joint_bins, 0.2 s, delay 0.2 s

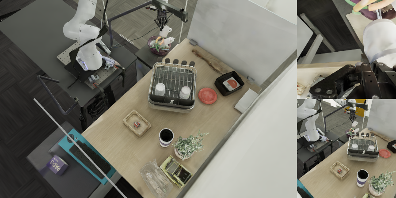R joints 118 57 -50 -88 11 109 94, 217 575 297, 38 -43 -82, 47 85 -23, 7. Camera 999 -508 1687, -29 34 -90, 76 65 1

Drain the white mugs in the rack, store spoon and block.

126 107 136 132 131 108 106 0
